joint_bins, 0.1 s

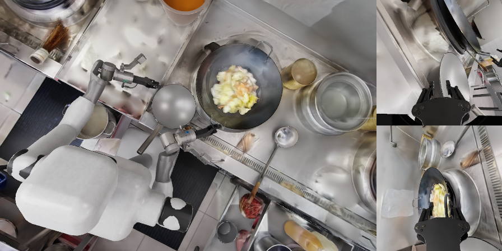R joints -21 -5 -19 -125 33 -44 -71, 335 -333 253, 53 -75 -40, -50 11 -86, 40. L joints -22 14 15 -67 -21 52 -55, 471 23 123, 20 -88 -42, -53 -46 71, 31. Camera 207 -145 1181, 10 -6 -99, 33 -94 9

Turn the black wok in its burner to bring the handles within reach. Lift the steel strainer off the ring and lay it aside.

130 129 129 134 131 124 131 140 126 123 130 134 129 124 130 110
